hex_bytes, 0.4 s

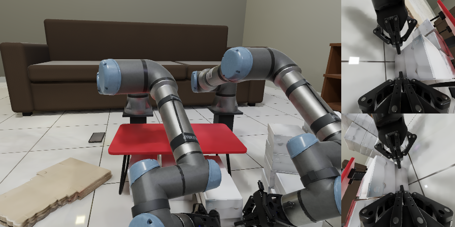R 127 512 540, 56 53 64, 3 76 -65, 0. L 214 508 546, -57 69 45, -4 -57 82, 1. Camera 569, 0 28 96, 100 -1 0

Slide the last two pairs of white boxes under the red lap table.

77773C8C385F808836FFD7A48F38A47827977A2FEB
